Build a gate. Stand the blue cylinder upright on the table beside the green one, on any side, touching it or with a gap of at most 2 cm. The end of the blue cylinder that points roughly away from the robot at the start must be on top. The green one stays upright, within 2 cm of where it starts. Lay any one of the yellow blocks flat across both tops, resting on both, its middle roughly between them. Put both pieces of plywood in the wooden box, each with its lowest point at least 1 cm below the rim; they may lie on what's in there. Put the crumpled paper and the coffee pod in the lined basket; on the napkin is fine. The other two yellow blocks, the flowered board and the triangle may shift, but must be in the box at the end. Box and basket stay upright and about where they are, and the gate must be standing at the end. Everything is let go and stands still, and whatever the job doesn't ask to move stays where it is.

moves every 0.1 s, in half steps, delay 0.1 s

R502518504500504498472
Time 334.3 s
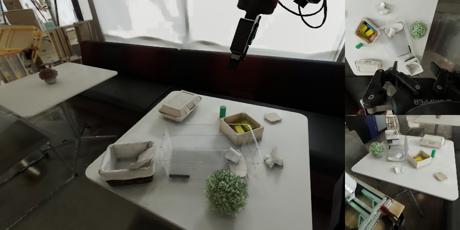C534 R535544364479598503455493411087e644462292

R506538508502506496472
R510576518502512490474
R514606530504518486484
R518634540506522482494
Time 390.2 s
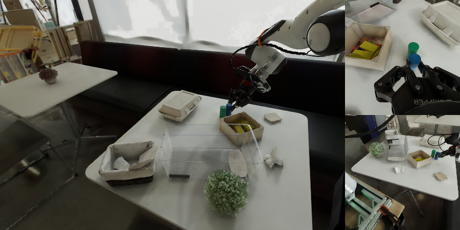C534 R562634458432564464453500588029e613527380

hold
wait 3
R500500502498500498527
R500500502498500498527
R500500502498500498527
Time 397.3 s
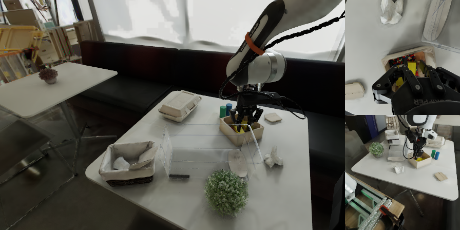C534 R567632410497598482400496491038e594482346

R496530502
R494520508
R494514514
R492510518
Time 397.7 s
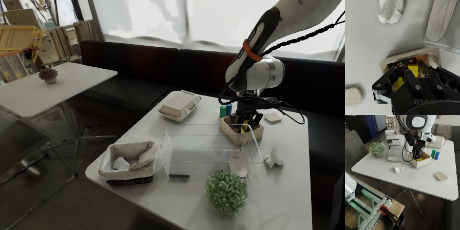C534 R567637410498598482400496492038e592484348

R492508520
R492506516
R492506510
R494504506
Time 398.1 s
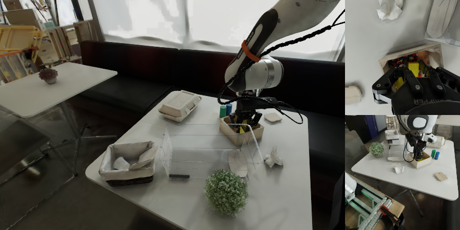C534 R567637412498598482400496493038e592485349

R494504504
R494502504
R494502504
R494502502
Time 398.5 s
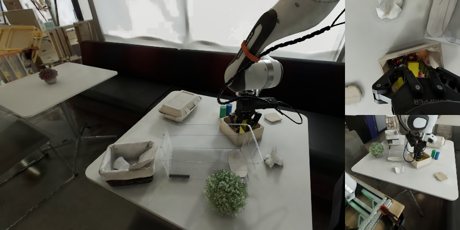C534 R567638412497598482400496493038e592485349

hold
hold
hold
hold
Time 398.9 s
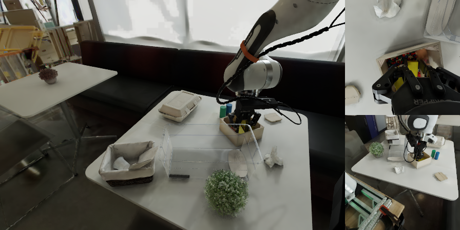C534 R566638413496598482400495493038e592486350

hold
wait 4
R502498498500500500461
R502498500500500500461
R502498500500500500463
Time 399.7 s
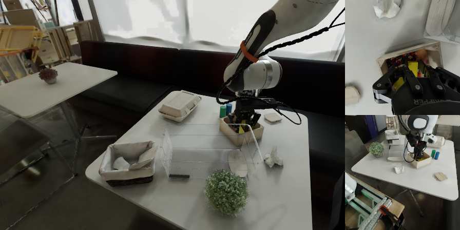C534 R566638412496598482400495493032e592486350

R502498500500500500471
R500498498500500500471
R500498498500500500471
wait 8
R502486494
R504472488
R504454488
R504440488
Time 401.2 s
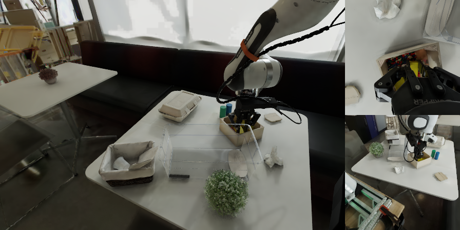C534 R566637412496598481400494493028e592485349

R506428490
R508422490
R508420496502514496490
R506422502502526494490
